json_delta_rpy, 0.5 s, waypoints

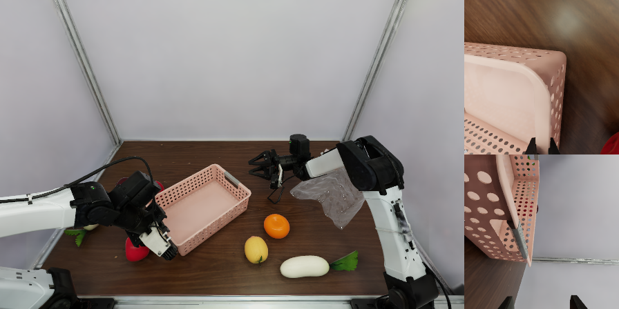R 423 -71 110, -13 99 -5, -2 5 100, 44. L 181 194 86, 30 -34 -89, -58 67 -45, 10. Camera -173 1 651, 78 0 -63, 0 -100 0

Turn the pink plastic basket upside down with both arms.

{"right": {"position": {"x": -5.5, "y": 7.2, "z": -24.5}, "rotation": {"roll": 0.1, "pitch": 0.7, "yaw": 1.7}, "grip": 0.46}, "left": {"position": {"x": -0.1, "y": 0.2, "z": 0.0}, "grip": 0.03}}
